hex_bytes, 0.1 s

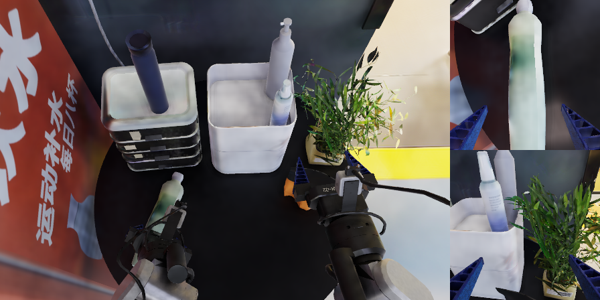R 210 754 300, -15 20 97, 99 0 15, 103. L -168 949 174, -15 82 55, 89 36 -29, 91. Camera 1059, 0 92 39, 100 0 0

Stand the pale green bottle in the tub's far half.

7E88227CC800800800009800800800800800800208
